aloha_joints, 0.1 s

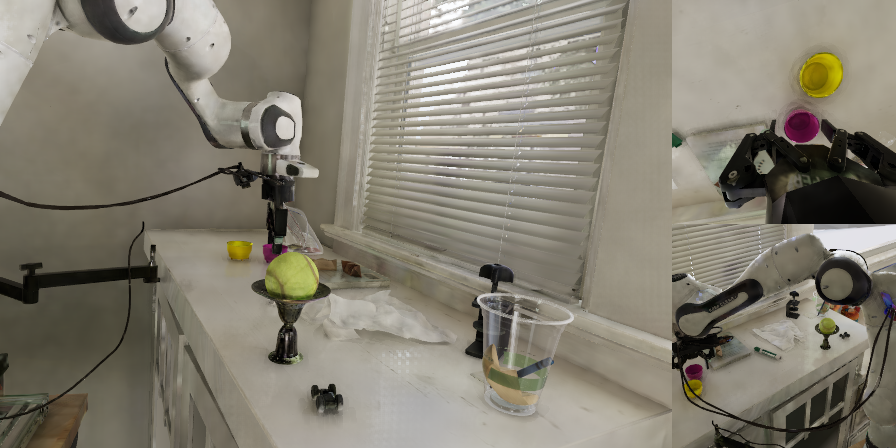R joints 16 22 29 -101 -13 121 52, 482 430 30, 0 0 -100, 1 100 0, 80. Camera 317 -591 241, 29 95 -13, 96 -28 9
[0.281, 0.392, 0.507, -1.761, -0.235, 2.105, 0.903, 0.90]

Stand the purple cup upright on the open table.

[0.284, 0.404, 0.507, -1.742, -0.235, 2.097, 0.903, 0.91]
